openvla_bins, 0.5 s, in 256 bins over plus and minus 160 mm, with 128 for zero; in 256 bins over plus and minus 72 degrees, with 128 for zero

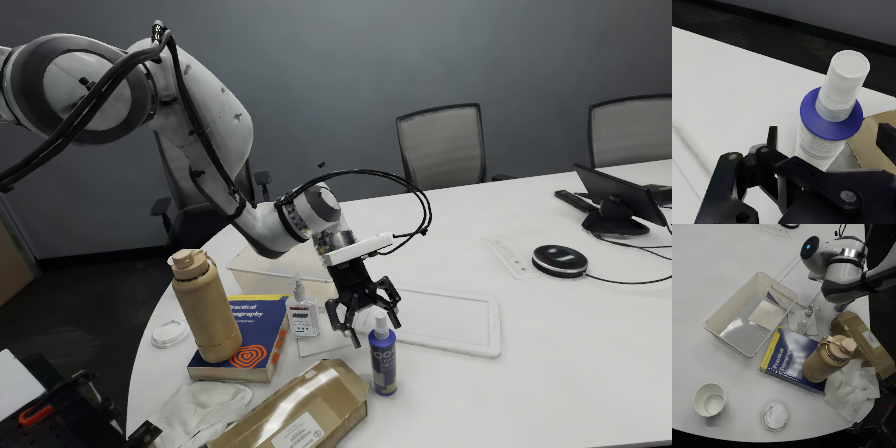R 83 220 684, 41 86 -30, -88 29 -37, 87. Camera 634, -10 -88 -46

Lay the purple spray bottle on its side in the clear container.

128 128 128 128 128 128 254
